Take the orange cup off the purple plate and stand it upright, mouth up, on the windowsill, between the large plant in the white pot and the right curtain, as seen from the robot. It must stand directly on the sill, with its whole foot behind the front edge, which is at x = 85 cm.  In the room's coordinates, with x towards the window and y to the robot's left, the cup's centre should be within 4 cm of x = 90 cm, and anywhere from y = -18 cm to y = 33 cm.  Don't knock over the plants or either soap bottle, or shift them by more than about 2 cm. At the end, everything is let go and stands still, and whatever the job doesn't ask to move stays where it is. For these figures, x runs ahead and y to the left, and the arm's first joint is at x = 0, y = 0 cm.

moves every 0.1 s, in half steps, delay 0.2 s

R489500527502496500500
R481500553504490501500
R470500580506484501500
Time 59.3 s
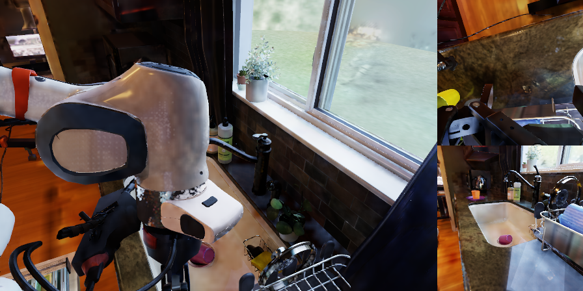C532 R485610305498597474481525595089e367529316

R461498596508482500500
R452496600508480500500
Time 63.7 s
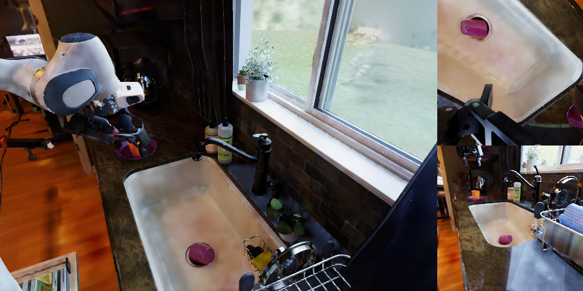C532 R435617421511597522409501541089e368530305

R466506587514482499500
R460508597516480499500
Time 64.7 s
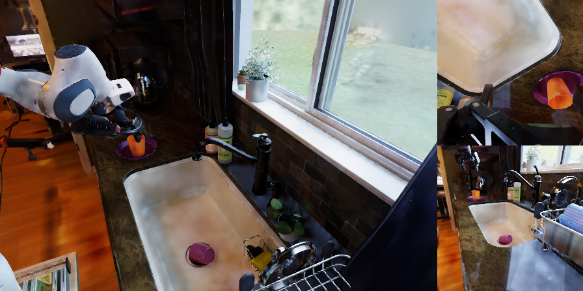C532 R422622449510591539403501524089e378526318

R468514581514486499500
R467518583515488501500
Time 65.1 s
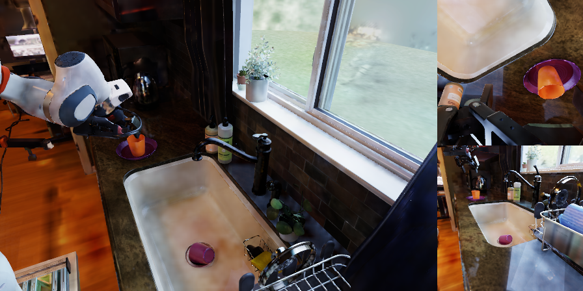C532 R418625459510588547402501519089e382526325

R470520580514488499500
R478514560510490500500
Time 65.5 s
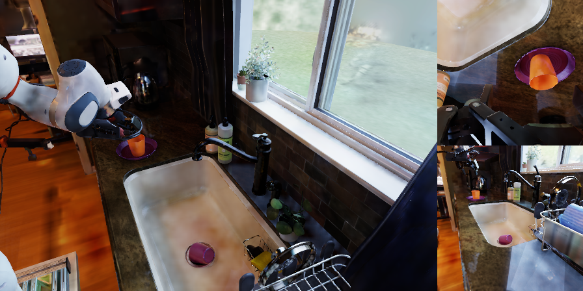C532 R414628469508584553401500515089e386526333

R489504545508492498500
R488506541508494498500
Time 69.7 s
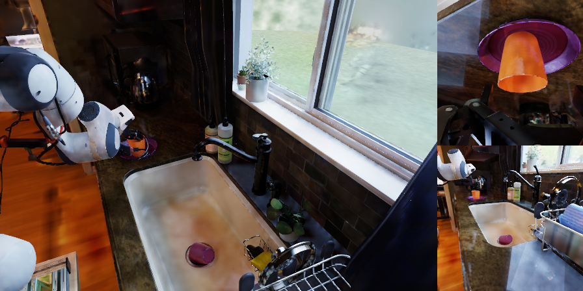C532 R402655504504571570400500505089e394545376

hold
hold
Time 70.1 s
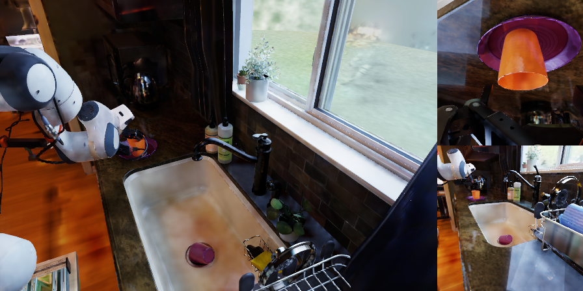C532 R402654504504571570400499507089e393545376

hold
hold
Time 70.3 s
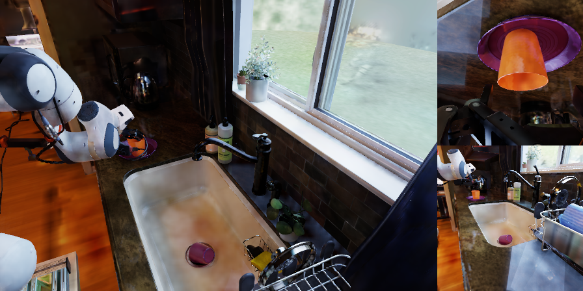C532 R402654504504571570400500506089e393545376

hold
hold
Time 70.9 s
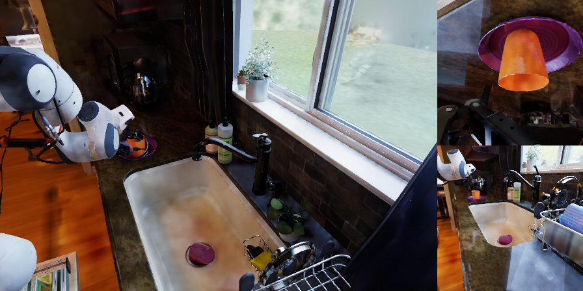C532 R402655505505571570400500506089e393546377

R507570562
R507562572
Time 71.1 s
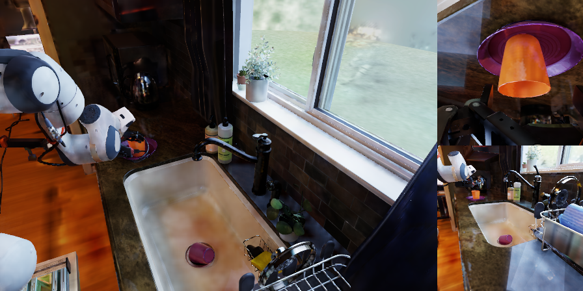C532 R402659506505571570400500506089e393549379

R507546570
R506532566
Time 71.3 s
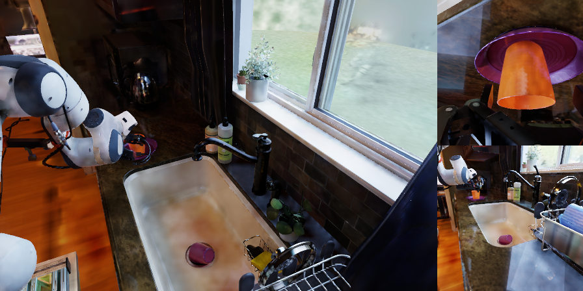C532 R403664509505572570400501506089e393553383

R505520550
R504514538
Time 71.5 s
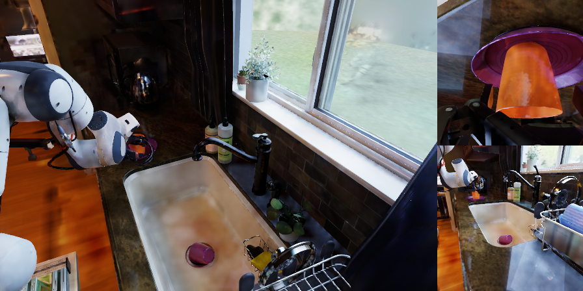C532 R403668514505571570400501506089e394557387

R503508522499500504460
R503506512497500505460
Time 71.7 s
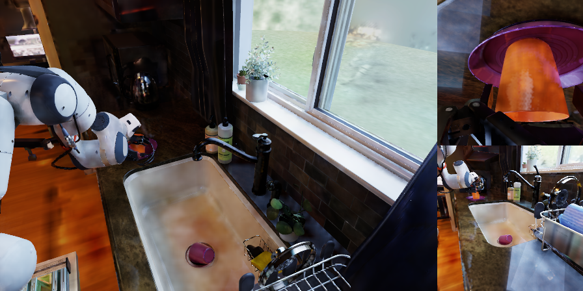C532 R403669517505570571400501506089e394560389

R503504505497500503460
R502504502497500503460
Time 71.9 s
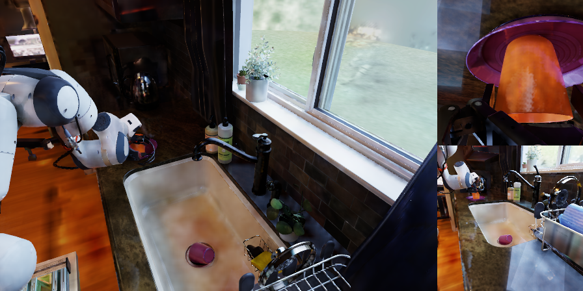C532 R403669519505570572400501506081e394562390

R500504500497500503460
R500504500497500503460
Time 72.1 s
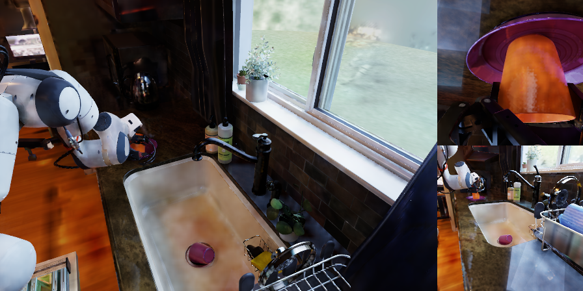C532 R404669520505569572400501506074e395562390

R500504500496500501460
R500504498
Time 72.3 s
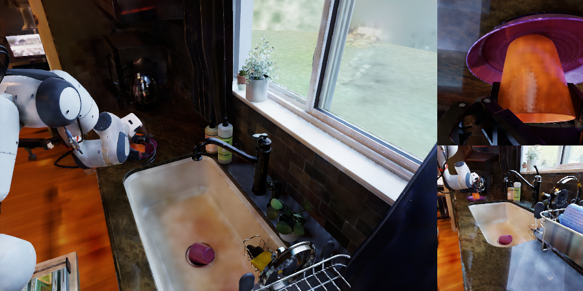C532 R404669520505569572400501506074e395562390

R500504498
R499504496
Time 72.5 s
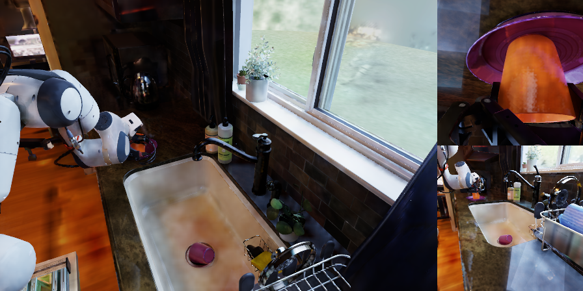C532 R404669520504570571400500506074e395562390

R499504496
R499484496
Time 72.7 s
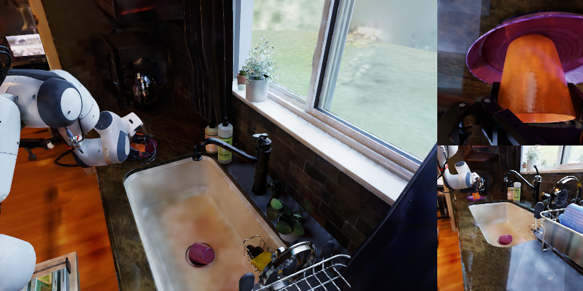C532 R404669520504570571400500506074e395562390

R499464496
R511434496
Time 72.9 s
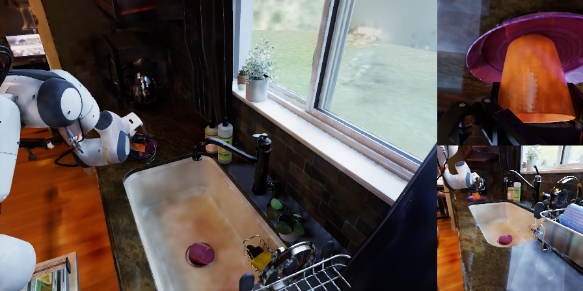C532 R404669520504570571400500506074e395562390

R523406493500504500490
R557384490500508500490
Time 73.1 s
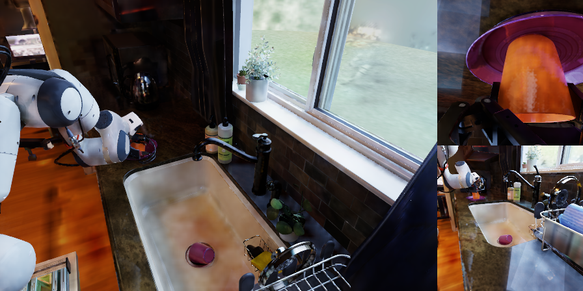C532 R404669520504571571400500506074e395562390

R584376484500514500490
R569406479500510500490
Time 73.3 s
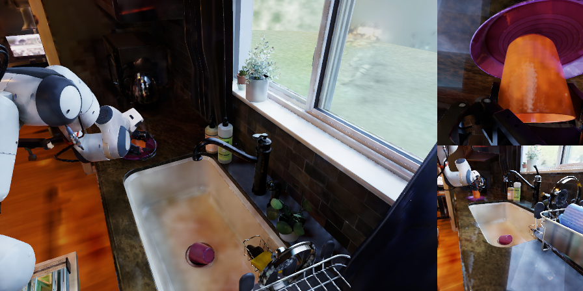C532 R405666521504571570400500506074e396560389

R542440477500506500490
R509472477
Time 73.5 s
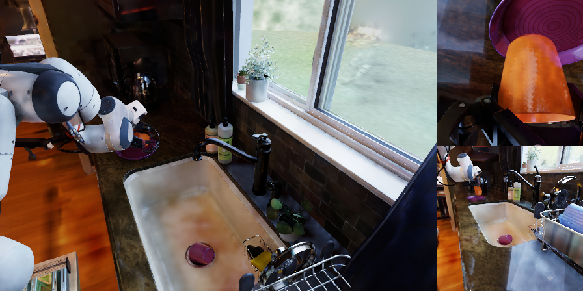C532 R412655522507571570400500510074e399555385

R489490480
R486494483
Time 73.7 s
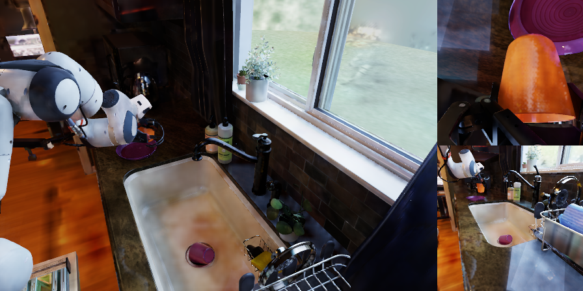C532 R417651521509571570401501512074e401553382

R491490486
R498486490
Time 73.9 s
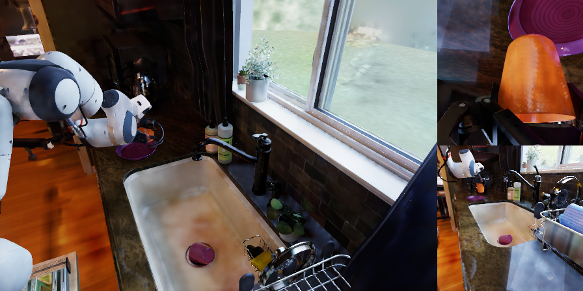C532 R416651521509571570401501512074e401553382

R501486494
R502490498
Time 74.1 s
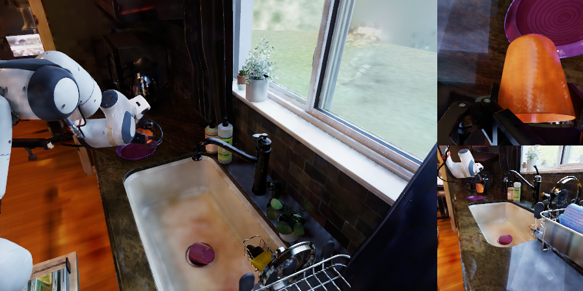C532 R415651519508572569401500511074e400552381

R502496502
R503502503
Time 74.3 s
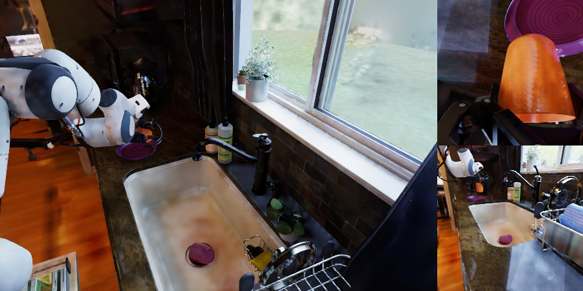C532 R415650519508571570401500511074e400551380

R503504503
R503504505
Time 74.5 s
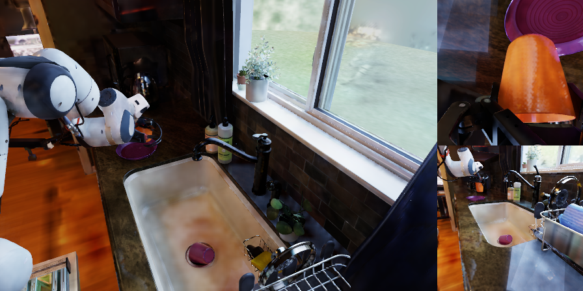C532 R415650518508571570401500511074e400550380

R503504505
R501502506
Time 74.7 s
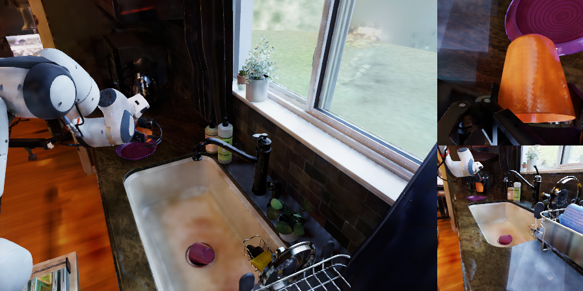C532 R415650518508571570401500511074e400550380

R501502506
R499504506
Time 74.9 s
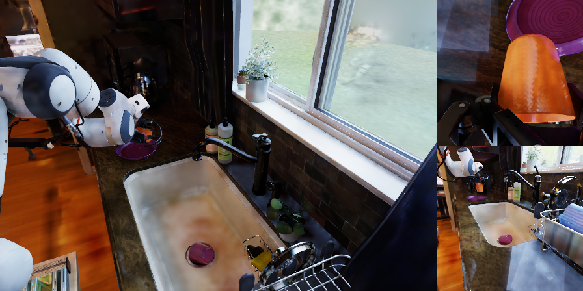C532 R415650518508571570401501511074e400550380

R501504506
R501504506
R501502506
R501500506
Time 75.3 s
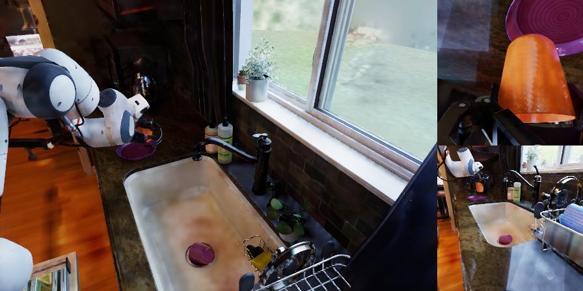C532 R415650518508571570401501511074e400551380

R501498506
R501498506
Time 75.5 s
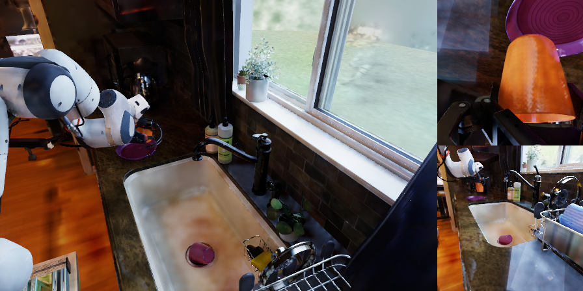C532 R415650518508571570401501511074e400551380

R501498506
R499500504
hold
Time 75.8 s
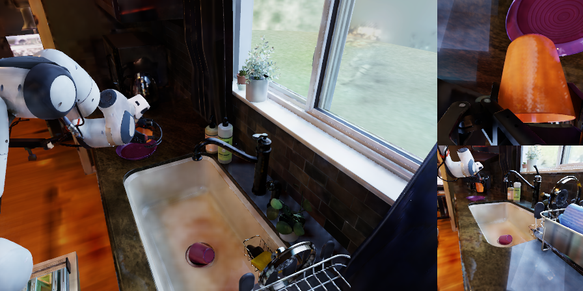C532 R415650518508571570401500511074e400551380

hold
hold
